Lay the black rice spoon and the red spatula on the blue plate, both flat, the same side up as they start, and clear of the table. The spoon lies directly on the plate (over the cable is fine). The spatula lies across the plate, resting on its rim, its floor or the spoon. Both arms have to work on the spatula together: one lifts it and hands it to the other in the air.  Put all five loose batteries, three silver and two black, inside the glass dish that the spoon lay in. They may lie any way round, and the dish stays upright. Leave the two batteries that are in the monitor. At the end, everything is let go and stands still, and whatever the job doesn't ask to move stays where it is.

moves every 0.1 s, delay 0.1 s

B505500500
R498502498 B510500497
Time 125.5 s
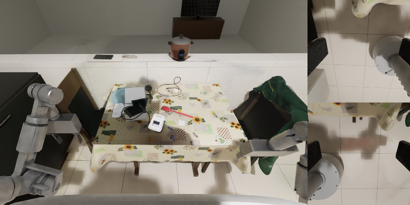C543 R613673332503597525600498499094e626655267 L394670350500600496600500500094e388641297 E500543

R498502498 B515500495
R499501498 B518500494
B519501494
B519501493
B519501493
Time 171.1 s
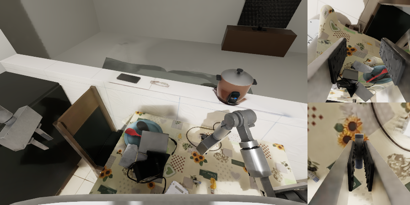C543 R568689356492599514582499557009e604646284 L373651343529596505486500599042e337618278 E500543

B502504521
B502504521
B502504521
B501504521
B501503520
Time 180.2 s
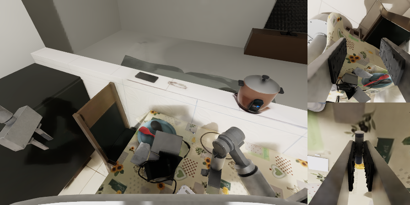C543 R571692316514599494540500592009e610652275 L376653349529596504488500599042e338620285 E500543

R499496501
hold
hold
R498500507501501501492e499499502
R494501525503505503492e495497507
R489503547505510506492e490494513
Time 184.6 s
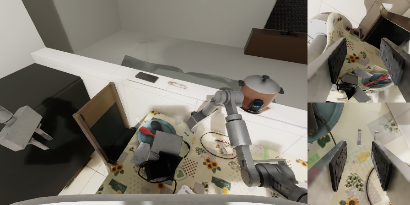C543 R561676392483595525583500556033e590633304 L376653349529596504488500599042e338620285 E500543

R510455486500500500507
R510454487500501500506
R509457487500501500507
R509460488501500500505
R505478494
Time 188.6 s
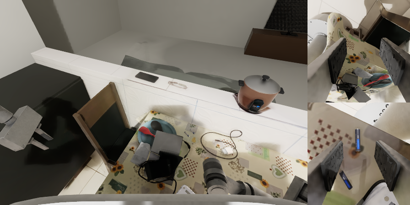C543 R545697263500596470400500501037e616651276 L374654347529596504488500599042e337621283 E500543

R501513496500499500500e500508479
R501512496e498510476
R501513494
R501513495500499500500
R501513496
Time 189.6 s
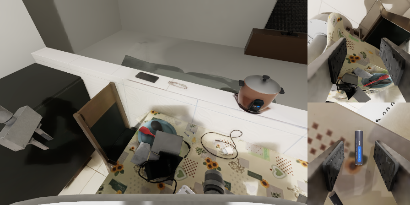C543 R546710260500596471400500499036e617656263 L374654347529596504488500599042e337621283 E500543

R500501500500499500464e498502494
R500500500500500500484e498502494
R500500500500501500492
R500500500500500500492
R500500500500500500492
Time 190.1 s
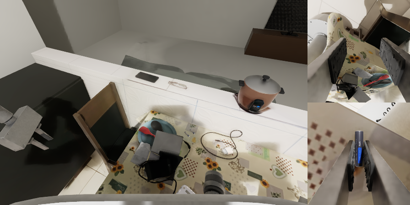C543 R546711260500596470400500499009e616656262 L374654347529596504488500599042e337621283 E500543

R500488501
R500476501
R499468507
R499464512
R499467514
R499470515
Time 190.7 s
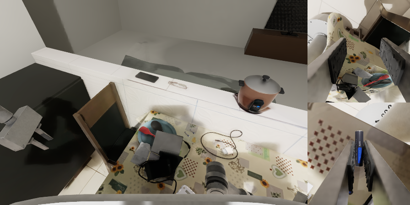C543 R546695263501595470400501499009e612655267 L374654347529596504488500599042e337621283 E500543

R499485509
R499497502
hold
hold
R497499509501503500492e498499503
R490497532505514500492e494497509
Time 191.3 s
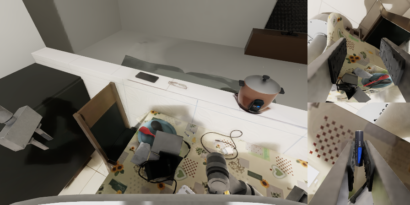C543 R545691267500596471400500501009e608653273 L374654347529596504488500599042e337621283 E500543

R482492562509527500492e489494517
R478485591511538500492e484489526
R480477610512547501492e480485532
R488469618512552503492e480483533
R496460621511554506492e478479535
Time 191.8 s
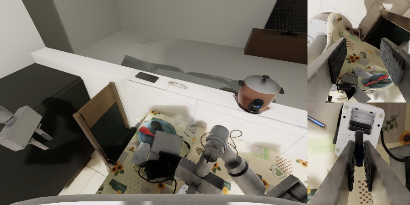C543 R537682316486599496428493569009e600647285 L374654347529596504488500599042e337621283 E500543

R506457613508553507492e479477534
R514458601505550508492e479476532
R517460586503544509492e481476528
R518467567502537508492e484479523
R514475547501527506492e488483517
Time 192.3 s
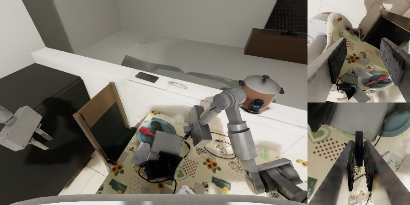C543 R545660367480596522511480597009e591637299 L374654347529596504488500599042e337621283 E500543

R508486526500516504492e493489510
R503494510500506501492e497496504
R501499502
hold
hold
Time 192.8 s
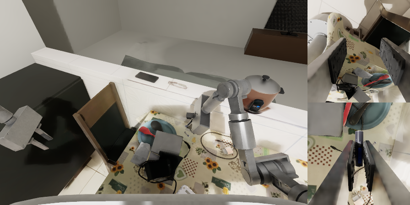C543 R547657373481595525525481595009e588633303 L374654347529596504488500599042e337621283 E500543

hold
R501504505500502501492e500501499
R506515518500510503492e499503496
R513530532499518504492e497505492
R521544538499523504492e495507490
R527556537499526504492e495509488
R529561531499525502492e495508488
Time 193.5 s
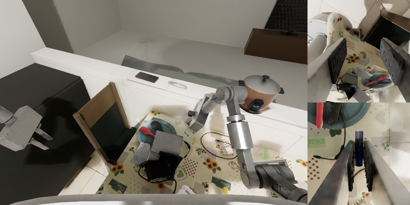C543 R556675390483594530557484581009e587636300 L374654347529596504488500599042e337621283 E500543

R529560522499522501492e495507489
R523550512499516500492e496506490
R514531506500509499492e498503495
R505513501500503500492e500501498
R501502500
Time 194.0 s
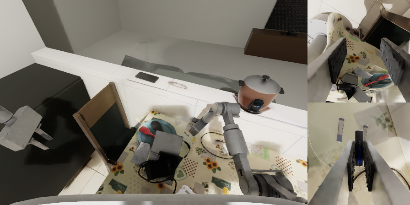C543 R566696396491594532576485564009e585638295 L374654347529596504488500599042e337621283 E500543

hold
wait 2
R498505501
R496511503
R496513504
R495512504
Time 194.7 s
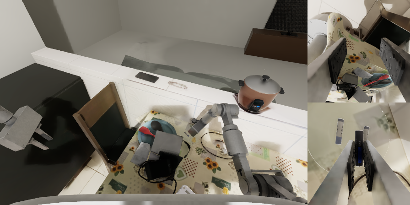C543 R565700397491594532576486564009e585638296 L374654347529596504488500599042e337621283 E500543

R496509504
R498510503
R499513502
R499514501
R499509501
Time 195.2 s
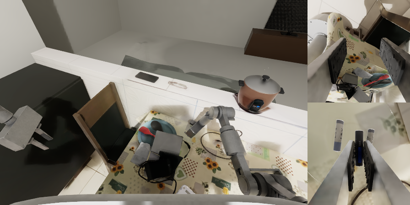C543 R564706399490594533576486564009e585638296 L374654347529596504488500599042e337621283 E500543

R499503500500500500514
R500500500500500500512
hold
hold
hold
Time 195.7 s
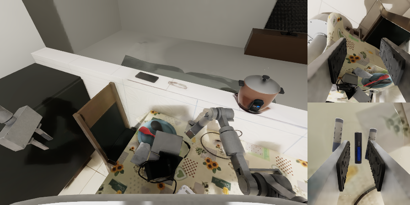C543 R563707399491594533576486564021e585638296 L374654347529596504488500599042e337621283 E500543

hold
R500487499
R501474499
R502468494500500500512
R503465488500500500512
R504469486500500500516
